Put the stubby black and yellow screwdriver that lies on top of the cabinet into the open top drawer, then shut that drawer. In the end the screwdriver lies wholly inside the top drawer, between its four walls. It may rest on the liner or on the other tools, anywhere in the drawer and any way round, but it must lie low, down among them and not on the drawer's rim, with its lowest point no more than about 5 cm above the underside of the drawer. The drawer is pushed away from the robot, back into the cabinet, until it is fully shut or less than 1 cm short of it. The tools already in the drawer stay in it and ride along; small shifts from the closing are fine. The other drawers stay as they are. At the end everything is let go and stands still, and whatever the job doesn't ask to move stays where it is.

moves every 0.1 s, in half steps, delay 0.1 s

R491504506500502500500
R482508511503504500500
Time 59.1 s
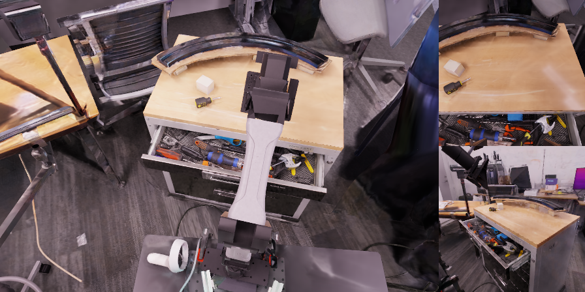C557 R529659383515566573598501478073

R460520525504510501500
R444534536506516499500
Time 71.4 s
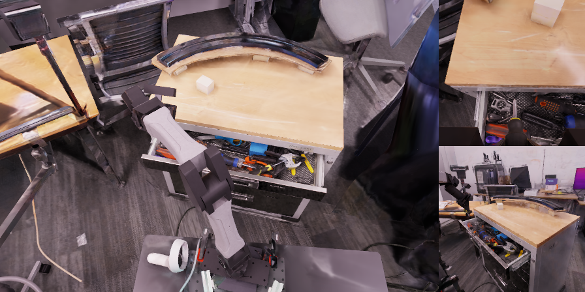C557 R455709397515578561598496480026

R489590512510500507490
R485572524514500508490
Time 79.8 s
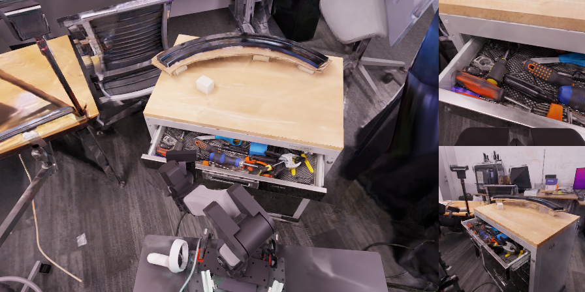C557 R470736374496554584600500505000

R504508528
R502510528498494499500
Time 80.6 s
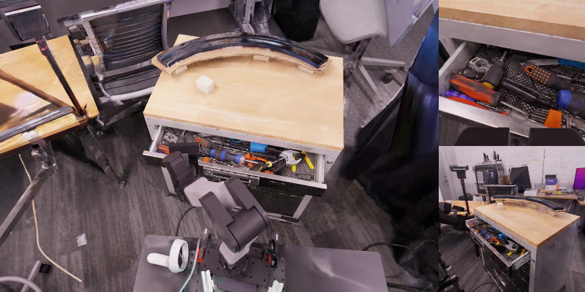C557 R472737381496556582600499505000

R512500585
R515498598506498502500
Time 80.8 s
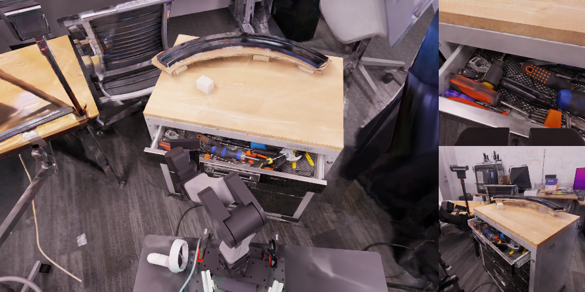C557 R472737385496557582600499505000

R518498605506496502500
R518498607506496502500
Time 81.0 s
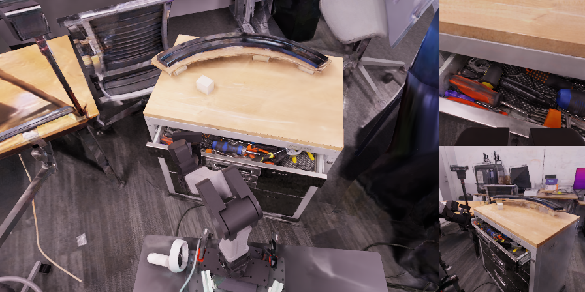C557 R474736391497557582600499504000

R516498603506494502500
R514498597507496500500
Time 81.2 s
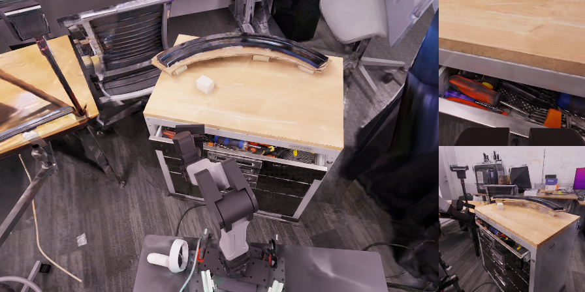C557 R475736398497558582600500504000

R509498576507494500500
R507498565507494500500
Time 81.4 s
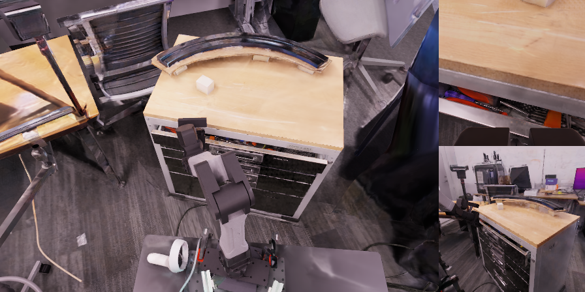C557 R477736404497557582600500504000

R506498556506494502500
R506498554506496502500
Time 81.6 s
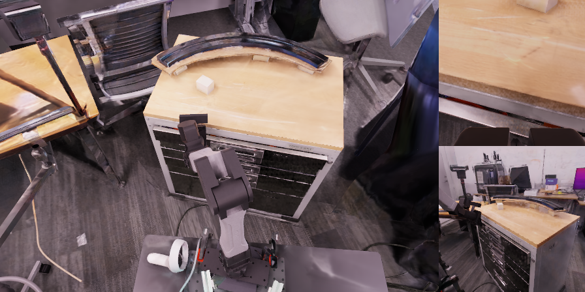C557 R477736407497557582600499504000

R503498547506496502500
R503498544506496502500
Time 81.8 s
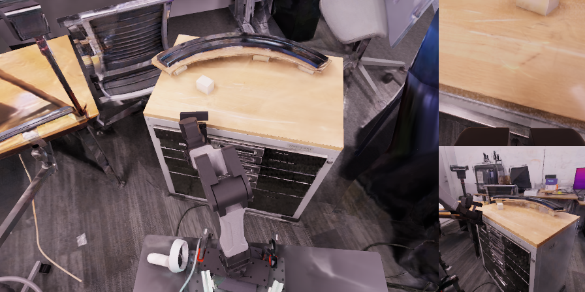C557 R478736410497558582600499505000

R502500541506496502500
R502500541506496502500
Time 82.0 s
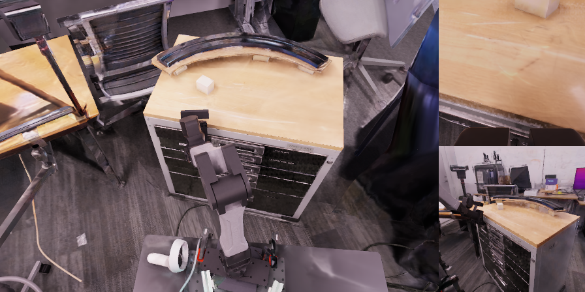C557 R478736411497558581600499505000

R503500540508496503500
R503500540508496503500
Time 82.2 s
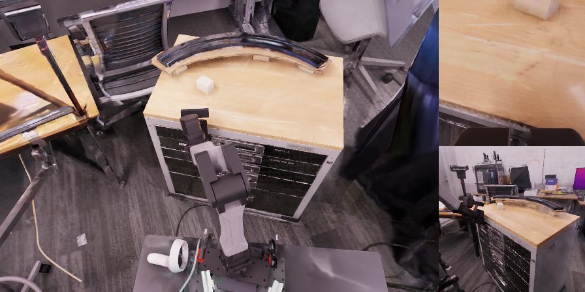C557 R478736412497558581600499505000

R505498548509498504500
R505498551510498503500
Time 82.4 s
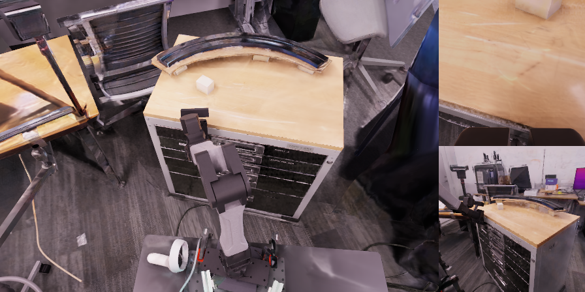C557 R478736412497559580600498506000

R505500551512500504500
R505500551514500505500
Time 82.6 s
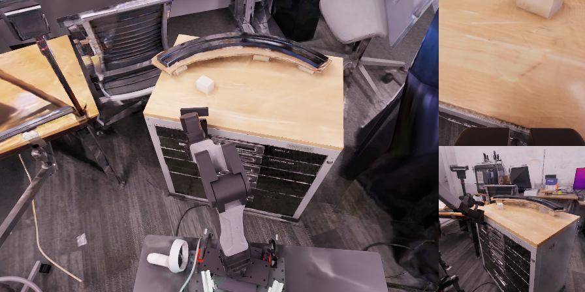C557 R478736412497561579600498506000

R505498551515500506500
R505498551515500506500
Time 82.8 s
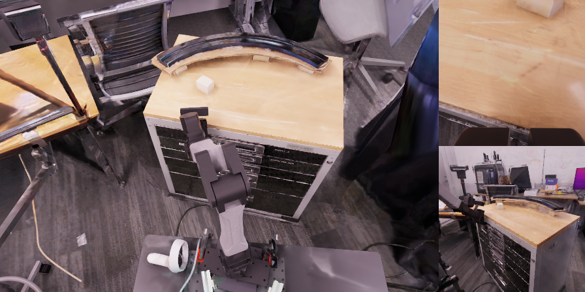C557 R478736412497561579600498506000

R505498551515500506500
R505498551515500506500
R505498551515500506500
R505498551516500505500
R500498527516500505500
R495496504516500505500
R487490473515500506514
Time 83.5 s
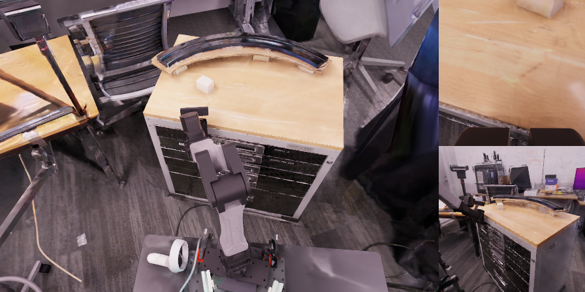C557 R478736412496561579600498506000

R482482443514500505507
R477456419511500505532
